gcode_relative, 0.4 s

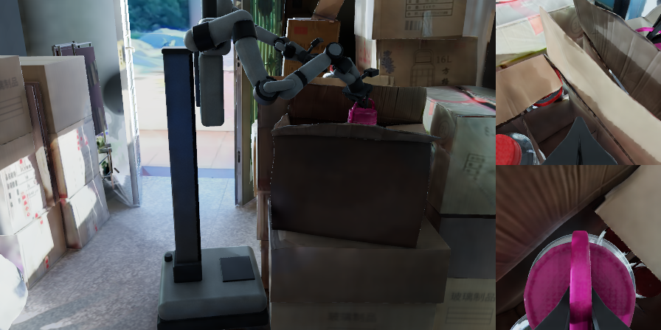R 603 -199 1011, 51 30 -81, 45 -89 -5, 11. L 540 115 1104, 65 -64 -41, -70 -71 0, 0. Base. Camera -61 -1779 1370, 13 93 -34, 99 -13 0

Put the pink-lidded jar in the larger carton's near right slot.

T1 G91 G1 X1.5 Y1.6 Z81.8 A0.4 B-1.2 C8.9 S0.0
